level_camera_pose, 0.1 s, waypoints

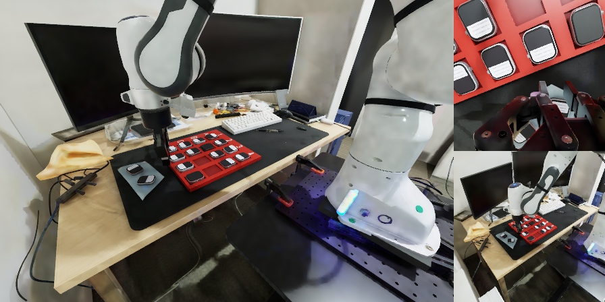R -183 301 452, 2 100 1, 23 1 -97, 28. Camera 368, 0 52 86, 100 -1 0
R454575363502600501523501403028

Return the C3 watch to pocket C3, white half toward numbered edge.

R453576363501600501524501403032
